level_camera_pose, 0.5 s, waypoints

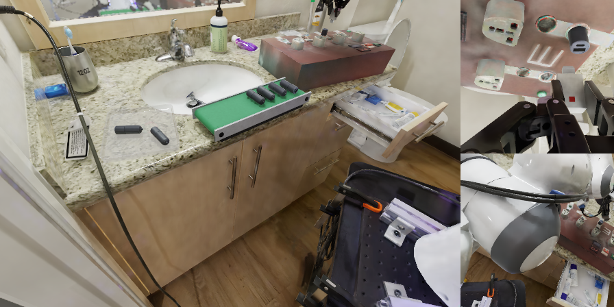R 373 180 911, 41 82 40, -68 -2 73, 24. Camera 354, 3 70 71, 100 -4 0
R593545478541582540432498573024

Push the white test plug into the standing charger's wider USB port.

R591549480544577546428500569000
